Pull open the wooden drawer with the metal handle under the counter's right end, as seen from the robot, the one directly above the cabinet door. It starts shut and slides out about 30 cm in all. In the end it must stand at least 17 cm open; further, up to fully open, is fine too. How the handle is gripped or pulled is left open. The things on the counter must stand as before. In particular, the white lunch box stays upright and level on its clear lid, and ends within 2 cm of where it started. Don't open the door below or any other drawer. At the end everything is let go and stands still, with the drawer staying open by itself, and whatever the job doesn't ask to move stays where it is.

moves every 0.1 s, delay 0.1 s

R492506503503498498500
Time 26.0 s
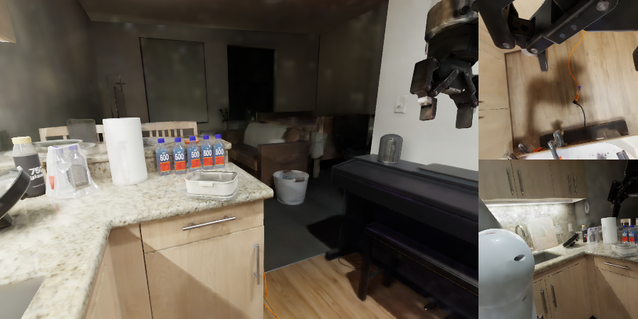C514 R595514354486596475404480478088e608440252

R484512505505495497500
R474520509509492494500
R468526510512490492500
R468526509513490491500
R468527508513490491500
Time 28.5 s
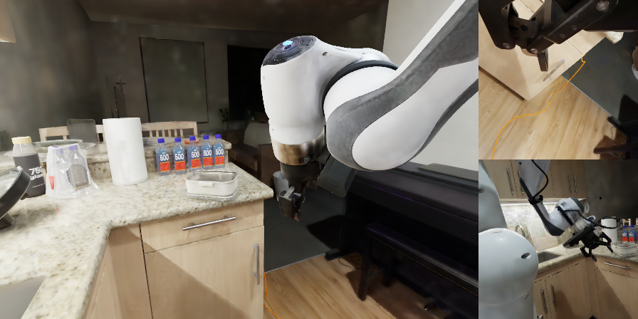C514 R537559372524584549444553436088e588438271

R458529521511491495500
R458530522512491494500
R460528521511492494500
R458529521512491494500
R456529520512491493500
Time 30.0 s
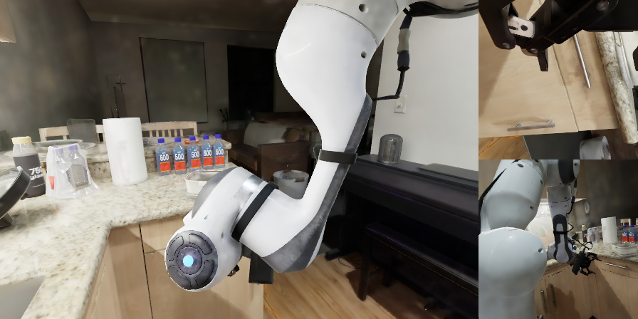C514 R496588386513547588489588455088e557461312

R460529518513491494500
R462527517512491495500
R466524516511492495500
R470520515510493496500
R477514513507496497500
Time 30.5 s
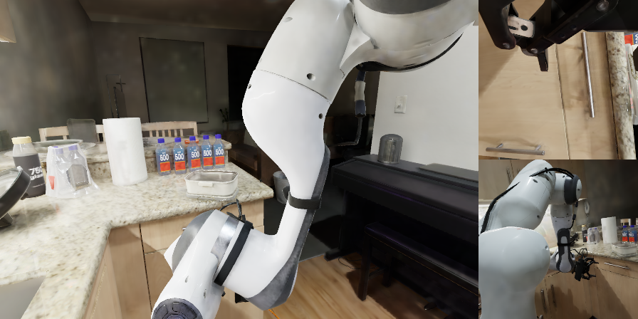C514 R484598390505533594501594466088e546475317

R480511511506496497500
R482508511506496497500
R484506510506496497500
R486506509505497497500
R487506508505497497500
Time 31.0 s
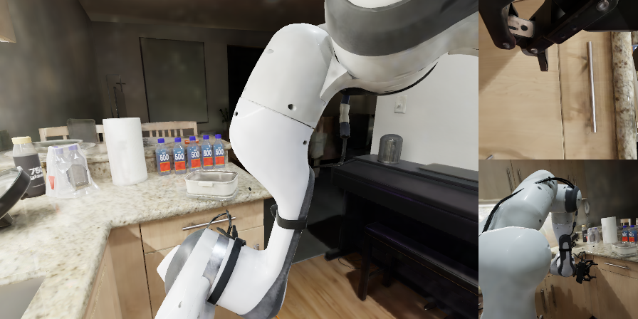C514 R479602392501528596505596472088e541482318

R486505508505497497500
R486505508505497496500
R488504507504497497500
R491503506503498497500
R493501505502498498500
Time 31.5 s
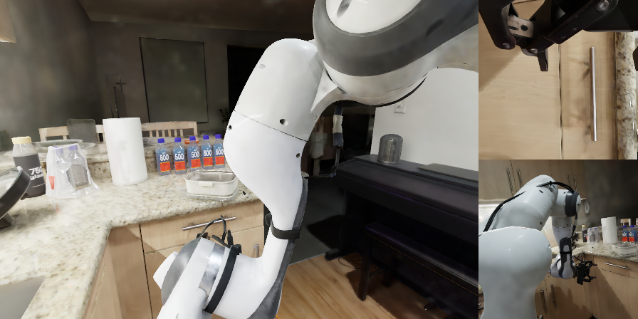C514 R476604393499525597507597475088e539486318

R494499505502499498500
R495499505502499498500
R495499505502499498500
R496500504
R497500503
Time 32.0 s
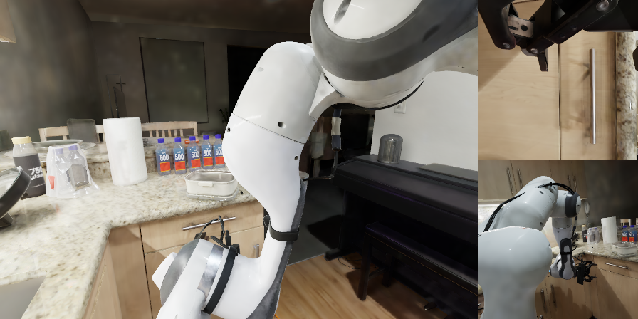C514 R475604394499524597508597476088e539487318

hold
hold
hold
hold
hold
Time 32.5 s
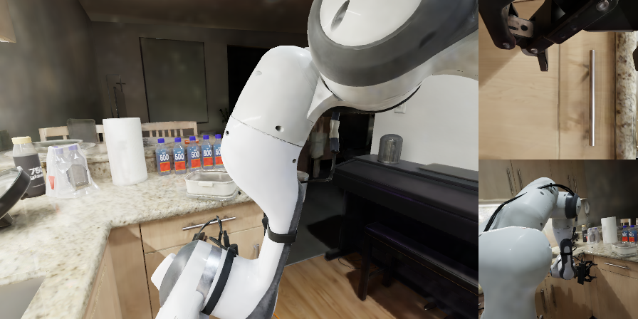C514 R474604394499523597509597477088e538488318

R500500514500500500460
R499500529500500500460
R499501531500500500460
R498505538498500500462
R498507542497500500471
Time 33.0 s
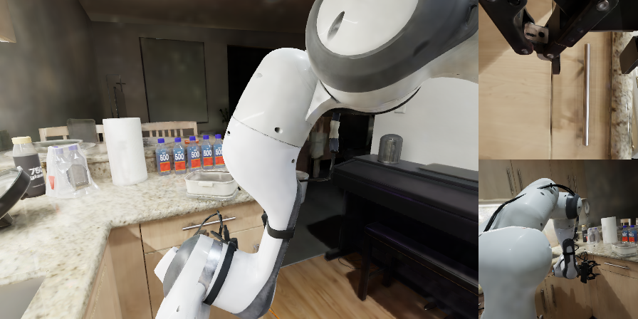C514 R474602401499520598509598480061e538489319

R497508547497500501481
R497508539497500501491
R497508539497500501500
R495509540497499501500
R494508543497499501500
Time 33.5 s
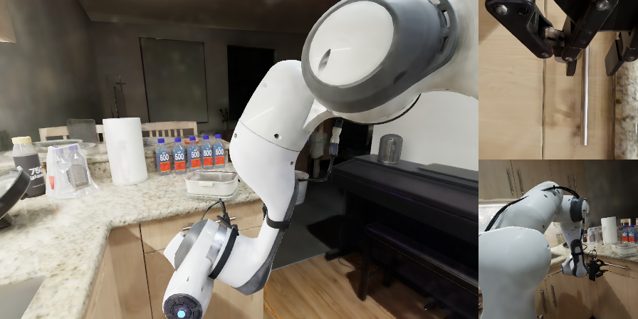C514 R474602416499520598509598480037e540493324

R495508538497500501500
R496508535497500501500
R495508529497500501500
R495508526497499501500
R495508522497499501500
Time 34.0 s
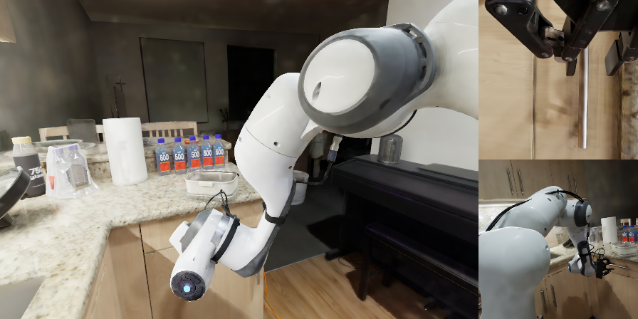C514 R474603429499520598510597480037e541499327

R496507518497499501500
R497506515497499501500
R497506513497499501500
R497506512497500501500
R498506512497500501500
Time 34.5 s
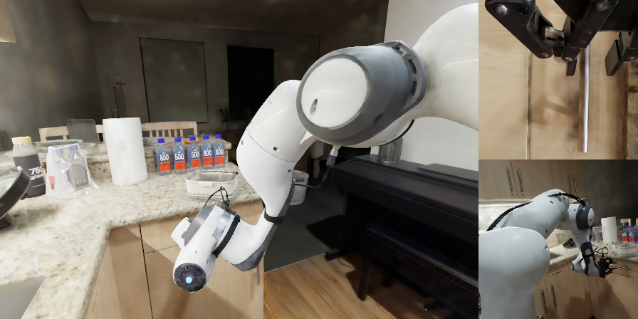C514 R473603434499520598510597480037e542502329

R498506511497500501500
R499506510497499501500
R499506508497499501463
R499505507497499502463
R499505505497500502465
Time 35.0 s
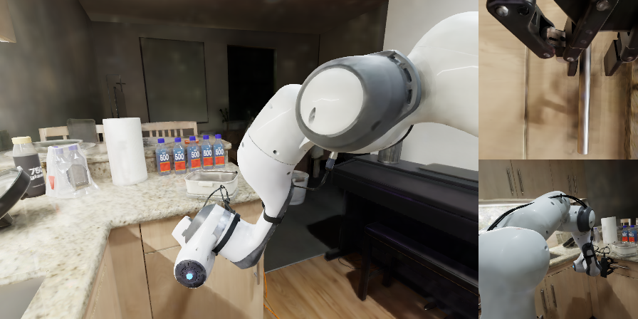C514 R473604437499520598510597480035e542504329

R498504504497500502475
R498501504498500502485
R498499504498500502488
R498499504498500502488
R498499504498500502488
R498499504
R498499504
R501499496
R504499489
R510499475
R515499461
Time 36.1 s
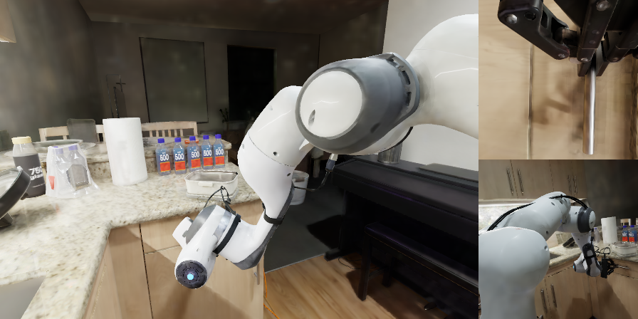C514 R473605437499521598510597479012e542504329

R516498458
R519499450
R521499445497499502490
R523499440497499502490
R520499449497500502490
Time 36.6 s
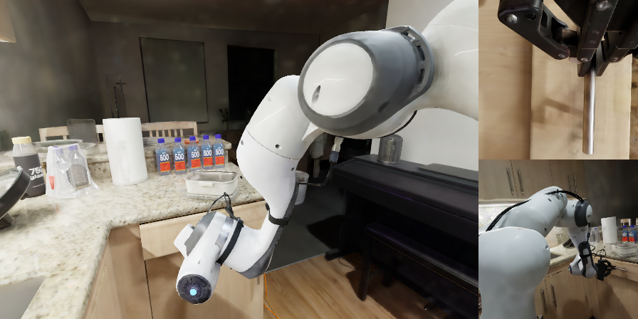C514 R477605428499520598510597480012e542499327

R521499447497500502490
R521499445497500502490
R523499440497500502490
R520499449496501502490
R521499446496501502490
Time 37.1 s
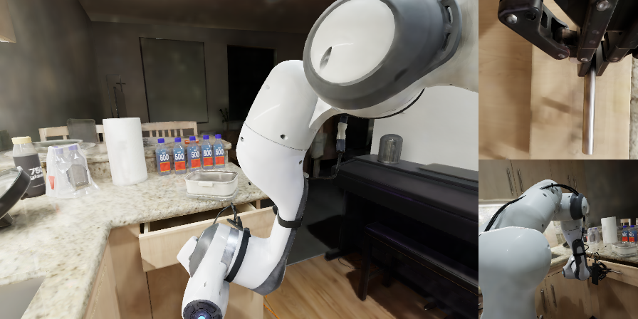C514 R482605413498519598511598481012e541490323

R521499444496501502490
R523499439496501502490
R520499448496501502490
R521499446496501502490
R521499444496501502490
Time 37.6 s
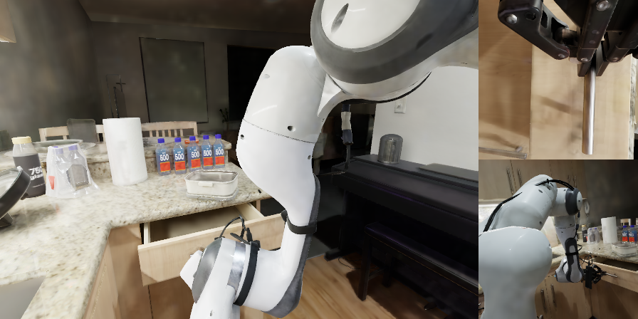C514 R487605401498519598511598481012e540485319

R520499448496501502490
R518499451496501502490
R514499462496501502540
R510499471496501502540
R508499479496501502540
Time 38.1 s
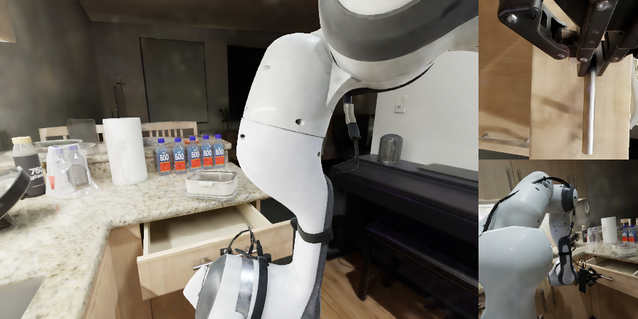C514 R492605389498520598511598481013e539482315

R509496486497502502530
R511492481498503503540
R512489474498503503540
R511487468498503503538
R511487470498503503529
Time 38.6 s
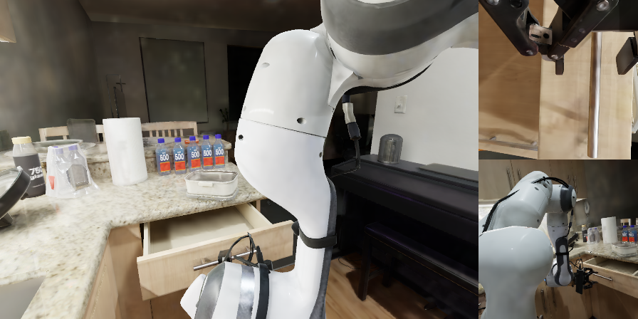C514 R491606383497521598512597479059e539481314

R511487474499503503520
R512488479499503503511
R513489482499503503500
R513490483499503503500
R513490484499503503500
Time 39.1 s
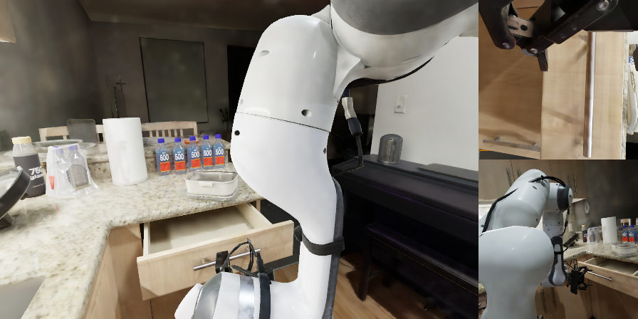C514 R491604375497522598512597479088e538479310

R512490484499503503500
R512489484498503503500
R512490486498503503500
R512490489499503503500
R512491491499503503500
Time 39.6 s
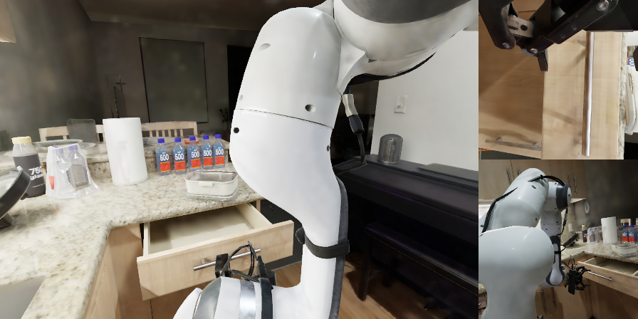C514 R491603372497522598512597479088e538477309

R512492493499503503500
R512493493499503503500
R511493493499503504500
R509493494499502503500
R506494496
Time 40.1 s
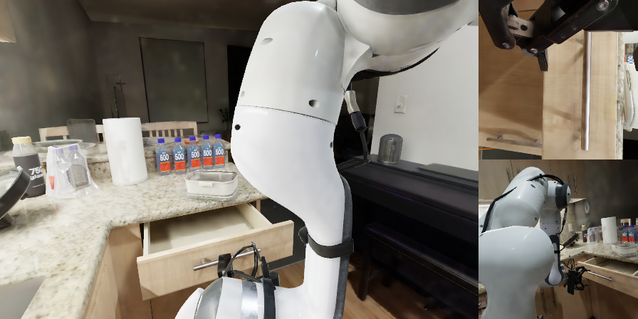C514 R493603371498522597510597478088e538476308

R504496498
R502499500
R501502501
R500503501
R500504502
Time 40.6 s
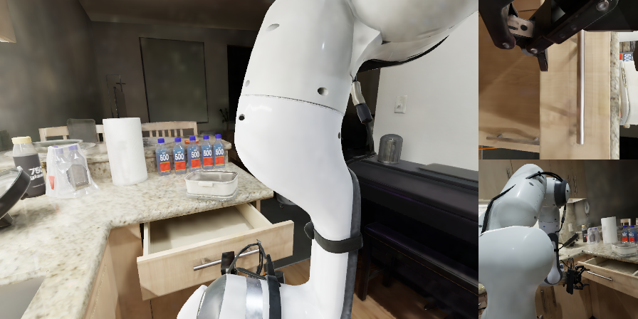C514 R494600370498522598509597478088e539474307

R499504501
R499504501
R498504500
R498503500
R498503500
R498503501
R499503501
R498503501
R498502501
R498502501
